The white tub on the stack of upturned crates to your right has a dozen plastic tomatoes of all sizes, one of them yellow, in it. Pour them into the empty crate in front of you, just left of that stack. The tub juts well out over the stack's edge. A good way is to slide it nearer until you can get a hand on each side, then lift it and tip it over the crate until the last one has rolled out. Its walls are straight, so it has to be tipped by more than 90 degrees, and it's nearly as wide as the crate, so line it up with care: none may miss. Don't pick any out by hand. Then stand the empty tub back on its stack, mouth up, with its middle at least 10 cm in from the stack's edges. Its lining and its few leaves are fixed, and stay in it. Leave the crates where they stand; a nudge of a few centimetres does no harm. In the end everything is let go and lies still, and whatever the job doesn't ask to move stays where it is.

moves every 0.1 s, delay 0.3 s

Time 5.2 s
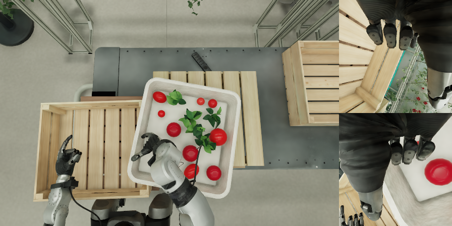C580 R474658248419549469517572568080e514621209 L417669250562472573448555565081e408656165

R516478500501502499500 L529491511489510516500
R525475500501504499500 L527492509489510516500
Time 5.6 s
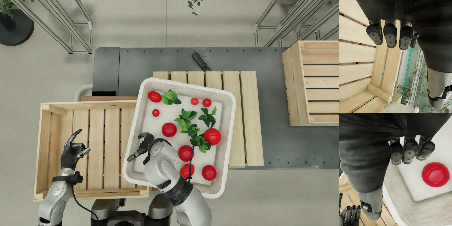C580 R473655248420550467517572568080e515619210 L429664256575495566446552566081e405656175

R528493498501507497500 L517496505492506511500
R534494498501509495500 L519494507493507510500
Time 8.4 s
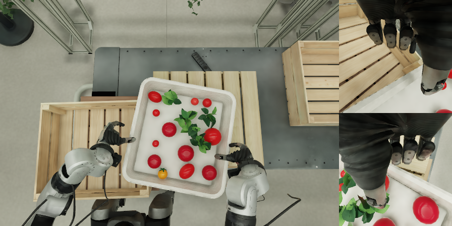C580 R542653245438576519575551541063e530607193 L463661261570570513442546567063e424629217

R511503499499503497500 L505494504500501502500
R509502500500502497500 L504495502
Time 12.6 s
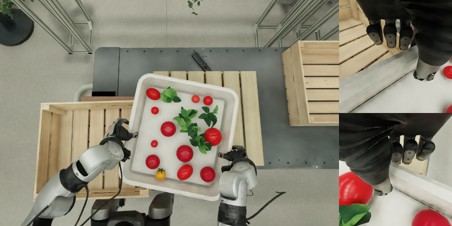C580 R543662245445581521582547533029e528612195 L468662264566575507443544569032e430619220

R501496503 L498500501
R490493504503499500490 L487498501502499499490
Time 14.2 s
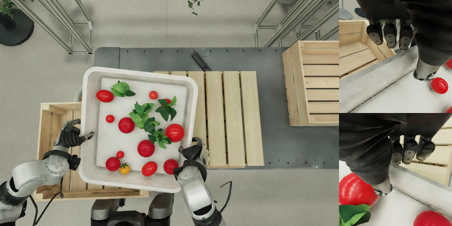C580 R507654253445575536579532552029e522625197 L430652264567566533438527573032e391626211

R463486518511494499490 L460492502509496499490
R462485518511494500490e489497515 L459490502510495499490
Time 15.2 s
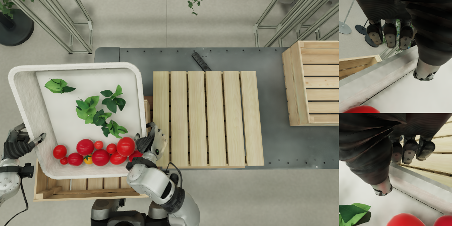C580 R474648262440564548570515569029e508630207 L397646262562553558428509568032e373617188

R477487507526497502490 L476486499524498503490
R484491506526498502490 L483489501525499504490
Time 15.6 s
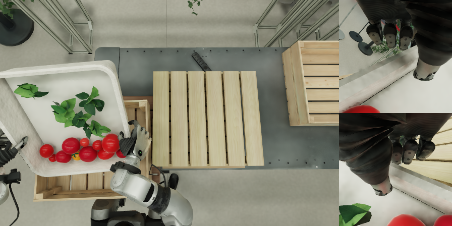C580 R462646264436551558567500574029e504633207 L385644259558538572424494565031e371614180

R492496505525498502490e498512486 L492496499523499505490
R493496504524498502490e495512487 L492496498522500506490e508530497
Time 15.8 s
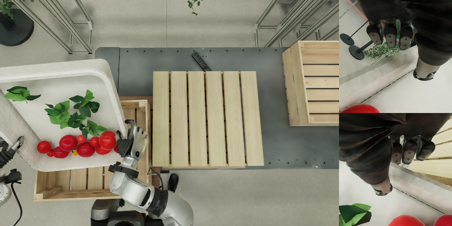C580 R461646264436544563567493574029e504634206 L384643259558530576424487563031e371616179

R494494502522498501490 L492495497520500506490e509527498
R495492501521498501490 L493492497519500507490
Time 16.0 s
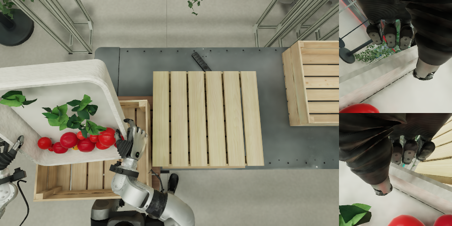C580 R460647265435534568567484572029e505636203 L383644260557520580423478560030e372621179

R495490499519498501490 L494491495517500507490
R496492497517498501490 L495493493515500506490
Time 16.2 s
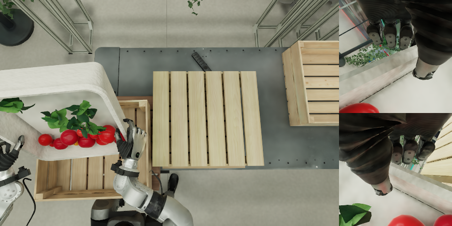C580 R460648265435525571567476570029e504638201 L383645259556511582423471556030e374627179

R496493495516498501490 L495493492514500506490
R497493494515499501490 L496494491513500506490
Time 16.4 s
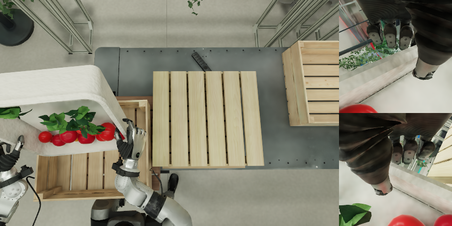C580 R460647266434517574567469567029e504639199 L383644259556502583423464553030e376632179

R497493493514499501490 L496494490512500506490
R497494492513498501490e494507491 L496495489511500505490
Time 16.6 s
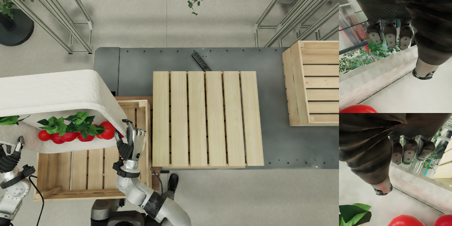C580 R460647265434510575568464564029e503640198 L383644258555496583423458549029e377635180

R498494490513498501490e494508490 L496495487511500505490
R498493489513498500490 L496495485512500505490
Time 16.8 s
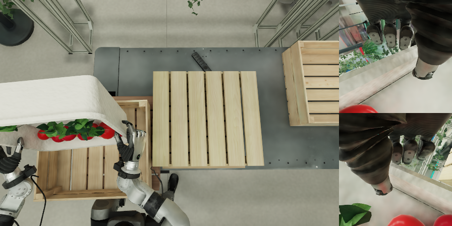C580 R460647264434502575568459560029e502641197 L383643257555489583424453544029e379637180

R498492486514498500490 L496494482512500505490
R498494482513498501490 L497495479511500505490
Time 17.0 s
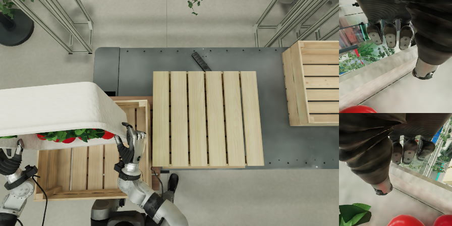C580 R460647262435496576569456557029e501642196 L383643255555485582425449541029e381639181

R498496480512498501490 L497497477510500505490
R498496479512498500490e494508484 L497498476510500505490
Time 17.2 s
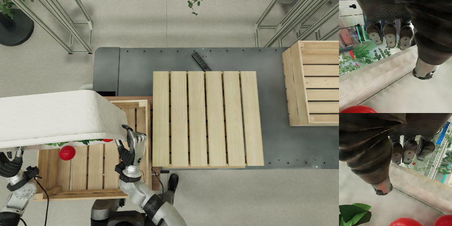C580 R460646261434492575569452555029e500643194 L383642253555480581425446538029e381640181

R498495480512498500490e492508482 L497497477510500505490
R499493481512499500490 L497496477510499504490
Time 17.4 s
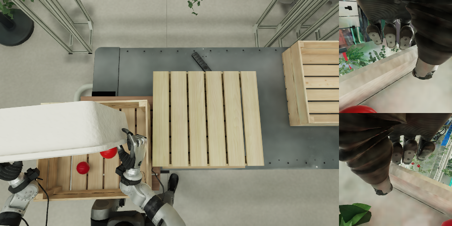C580 R460645258435485574569449551029e500644193 L384641250555474579425443534029e382641181

R498491484512498500490 L496494479510499504490e506508490
R498492485510498500490 L496494481508499504490e506508489
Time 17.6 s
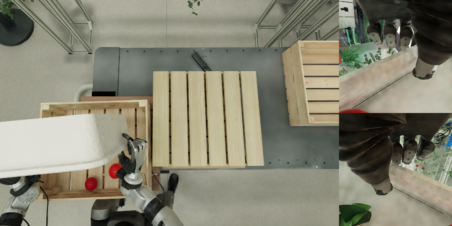C580 R461645254435480573570446547029e500645190 L384641246556469577426440530029e383642180

R497493487508498500490e495504489 L495494484506499505490
R498491485508499500490e494505485 L497491484506500505490
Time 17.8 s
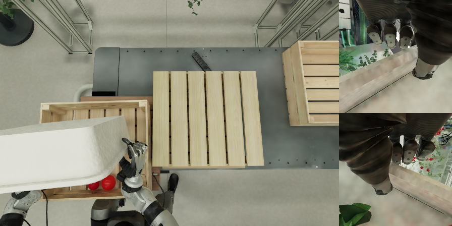C580 R461644251435474572570443543028e499646188 L384640243556464575426438525029e384643180

R500489484510499500490 L497490481508499505490
R499490489508499499490 L497493486505499504490e502503492
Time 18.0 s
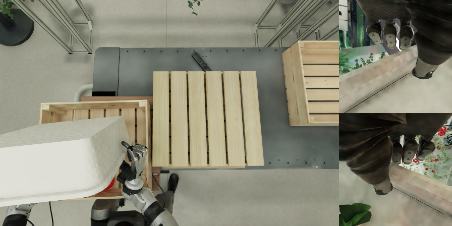C580 R461643249435470570570441540028e498646187 L384639240555460573426437521029e386645178

R498495494504499499490 L497497492502499504490e502502494
R499499498 L496500497499499504490
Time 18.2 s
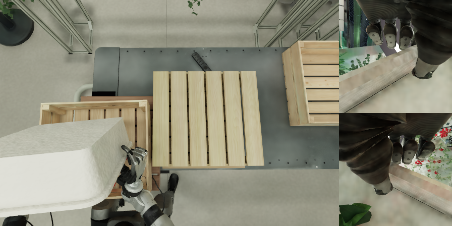C580 R461641245435465568571440537028e497647184 L385637236556456570426435517029e386646177

R498499498 L496501498498500504490
R499500499 L496501498498500504490
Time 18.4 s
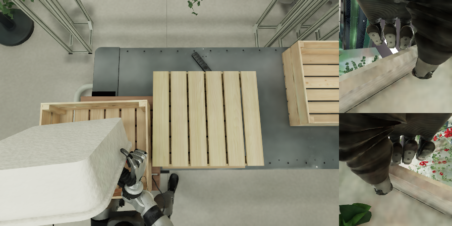C580 R461640244435463566571439535028e497647184 L385636235555453569426434515028e387646176

L496501498498499504490
L496501498498499504490
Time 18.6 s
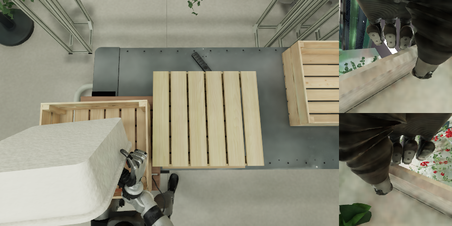C580 R461640244435462566571439535028e497647184 L385636235556453569426434515028e387647176

L496501498498499504490
L496501498498499504490
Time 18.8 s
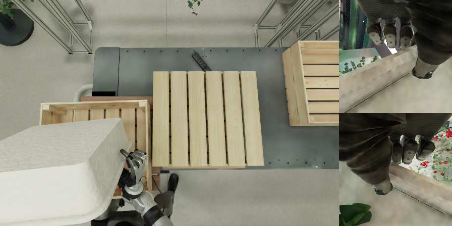C580 R461640244435462566571439535028e497647184 L385636235556453569426434515028e387647176

L497501498497499504490
L497501498497499504490
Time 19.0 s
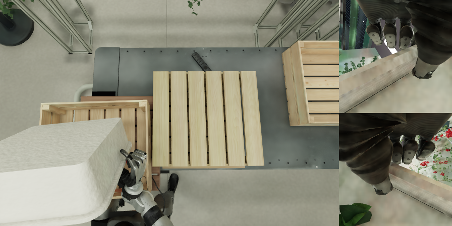C580 R461640244435462566571439535028e497647184 L385636235556453569426434515028e387647176

L496501499498499504490
L496502499498500504490
L496502498497500504490
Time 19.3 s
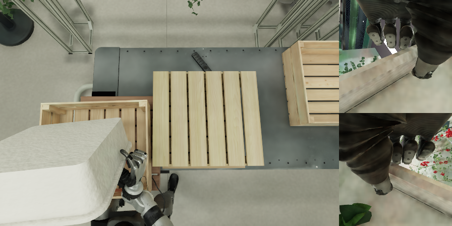C580 R461640244435462566571439535028e497647184 L385636235556453569426434514028e387647176

L496502498497499504490
L496501498497499504490
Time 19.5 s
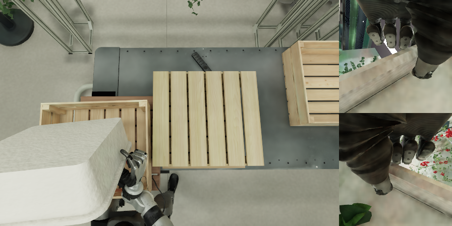C580 R461640244435462566571439534028e497647184 L385636235556453569426434515028e387647176

L497501498497500504490
L497501498497500504490
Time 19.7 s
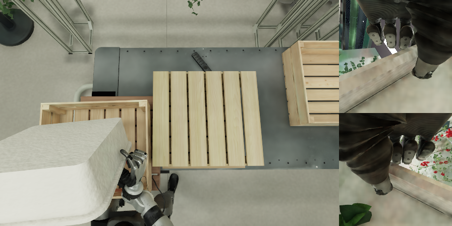C580 R461640244435462566571439534028e497647184 L385636235556453569426434515028e387647176

L496502498498499504490
L496502498498499504490
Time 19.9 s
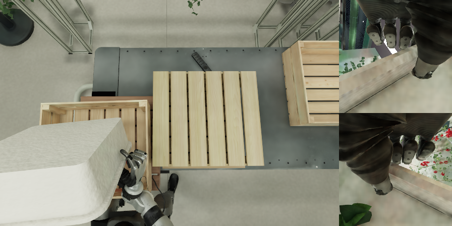C580 R461640244435462566571439535028e497647184 L385636235556453569426434515028e387647176

R498504507496499499490 L496506506493500504490
R498508514492499498490 L495509514489500504490
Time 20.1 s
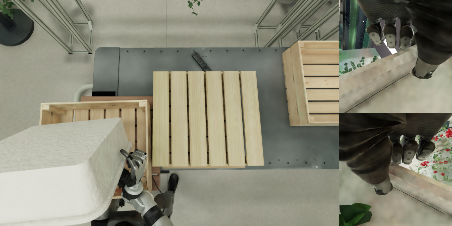C580 R461640244435462566571439535028e497647184 L385636235556453569426434515028e387647176

R497513524485499498490 L494513525482500503490
R496515530480499497490e491502500 L493516531478500502490e496497501
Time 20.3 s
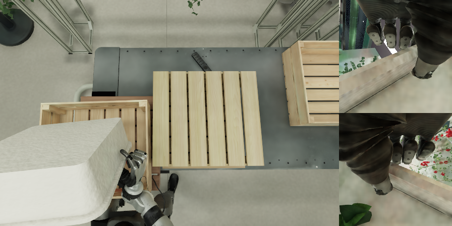C580 R461640244435463566571439535028e497647184 L385636235556453569426434515028e387647177

R496512532478499497490e492502499 L493513533475500502490e493494496
R497507531478499497490 L493509532475500502490
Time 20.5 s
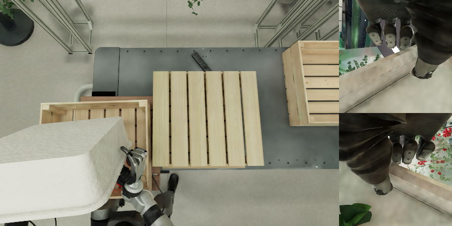C580 R461641247435466568571440538028e496647184 L384637238556457571426435519028e387646177

R497504528477499497490 L494505529475500502490
R497502527477499497490 L493505527475500501490
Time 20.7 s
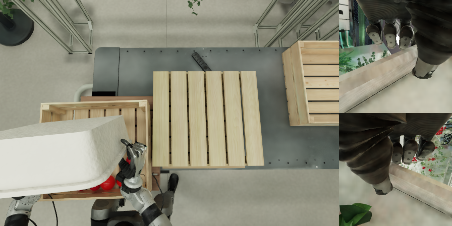C580 R460644252435476572570445545028e495647185 L384640244555466576425439527028e387646178

R497501522477499497490 L494505522476501501490
R498501517478499497490 L494504517476501501490
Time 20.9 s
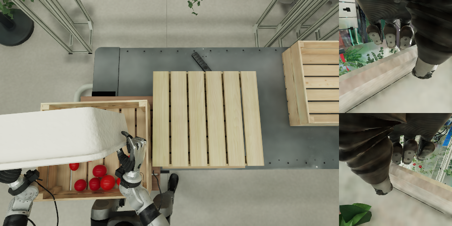C580 R460645258435487575570451552028e494648185 L383641250555476580425444535028e386645177

R500499509478499497490 L496503510476501501490
R502498504478499497490 L498501505476501501490
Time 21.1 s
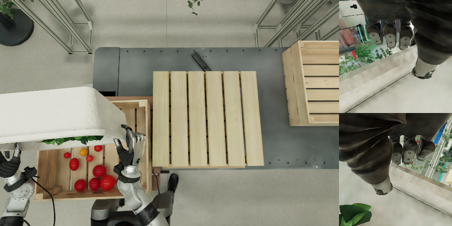C580 R459646262434499575569458559028e493648186 L382642255555487583424450542028e383643177

R503495501478499497490 L500499502476502501490
R504493499478500498490 L500496501477502501490
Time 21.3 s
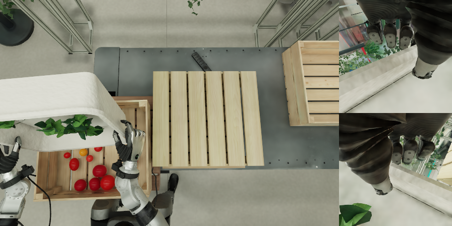C580 R459646265434510575568465565028e492647187 L382642258555497584423458549028e381640176

R506493497478500498490 L502496500477503501490
R508493495478501498490 L503496499476503500490
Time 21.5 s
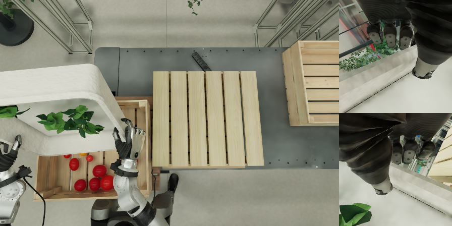C580 R459646266434522572567473569028e491647189 L382643260555508583423466554028e378636175

R509495493478501498490 L505498498476503500490
R511496492478501498490 L507499497476504500490
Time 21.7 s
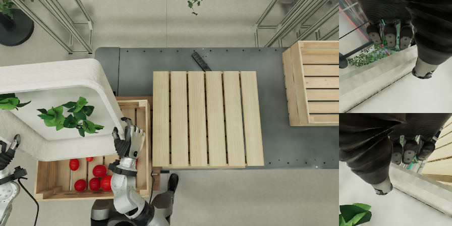C580 R459645266435532568567482572028e490646193 L382642260555519581422475558028e375631175

R523503490482501499490 L518504497478505500490
R519504493490500500490 L515504497486504501490
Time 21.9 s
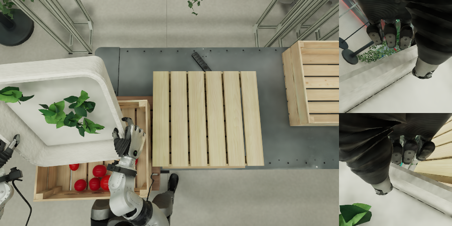C580 R460644265435544562567494574028e488643198 L383641260556531577423487562028e373625176

R512502496497500500490 L509505496492503500490
R505499499 L501504497496502500490
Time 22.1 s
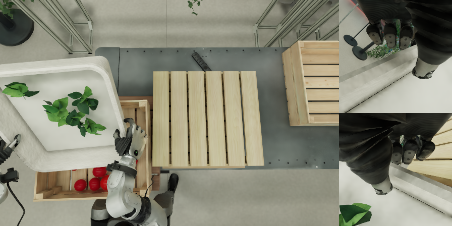C580 R462644264436551558567500574028e488642201 L384641260557538573423493564028e372622177

R503496500
R503495501
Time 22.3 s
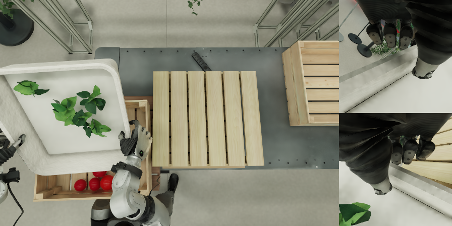C580 R465645263436554555567505574028e490641202 L387642260558544569424497565028e372621179

R502495501
R502495501
